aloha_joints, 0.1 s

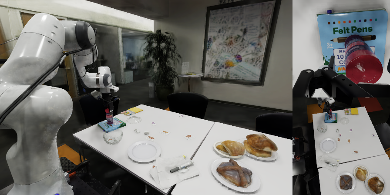R joints 31 39 1 -99 -1 139 54, 570 360 109, 0 0 -100, 38 93 0, 88. Camera -99 -463 534, 78 55 -29, 57 -82 -3
[0.543, 0.676, 0.021, -1.726, -0.018, 2.423, 0.934, 1.00]

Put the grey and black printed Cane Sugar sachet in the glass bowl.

[0.543, 0.661, 0.022, -1.740, -0.016, 2.416, 0.934, 1.00]
